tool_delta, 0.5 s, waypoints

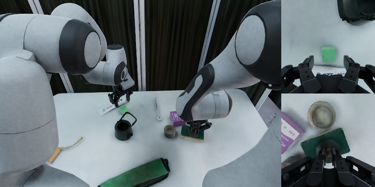R 232 721 524, 0 100 -1, 80 -1 -60, 12. L -120 703 696, 0 100 0, -78 0 -62, 62. Camera 781, -2 68 73, 100 3 0

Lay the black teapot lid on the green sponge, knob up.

R501499498501501499488 L498498504500499497499
